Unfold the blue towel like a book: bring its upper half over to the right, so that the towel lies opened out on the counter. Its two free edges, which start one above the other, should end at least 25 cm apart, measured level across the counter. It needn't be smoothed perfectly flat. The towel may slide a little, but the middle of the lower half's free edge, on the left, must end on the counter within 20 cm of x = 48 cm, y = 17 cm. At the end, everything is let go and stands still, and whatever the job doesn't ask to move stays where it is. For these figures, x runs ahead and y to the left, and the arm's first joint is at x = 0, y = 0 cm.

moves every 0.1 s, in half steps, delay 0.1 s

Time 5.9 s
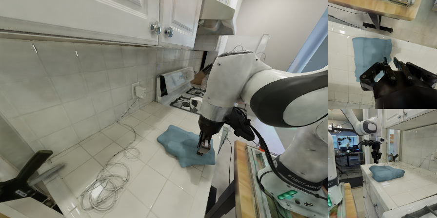C531 R543589319500600500467500406030e643461301

hold
R498514501500502500500
R496528501
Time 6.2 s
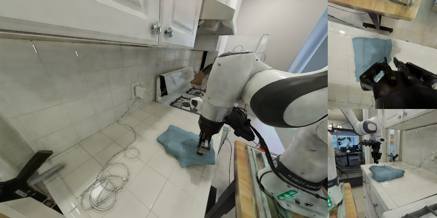C531 R543589319500600500467500406030e643461301

R496534501
R498540499
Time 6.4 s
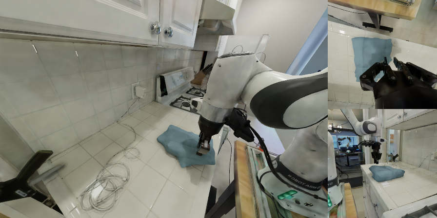C531 R543591319499600501466500406030e642461301

R496538501
R496534501
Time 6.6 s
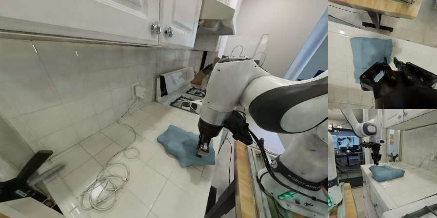C531 R543594319499600501466500406030e640461302

R496530501
R498524501
